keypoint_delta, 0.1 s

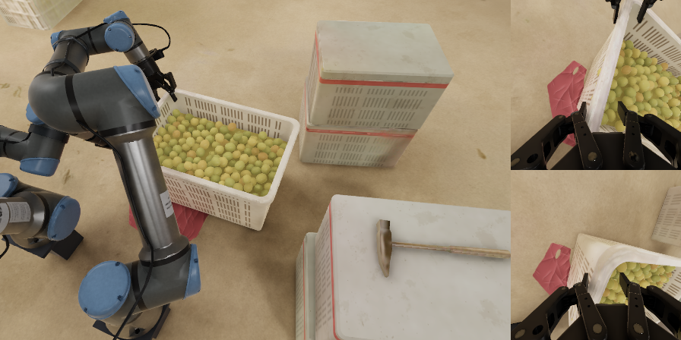R -325 794 870, 39 88 -27, 92 -40 0, 56. L -405 787 656, 37 86 36, 92 -40 0, 56. Camera 1073, 0 82 57, 100 0 0

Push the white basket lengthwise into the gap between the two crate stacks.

R503500499496503500504499500 L502503501497500500505497501
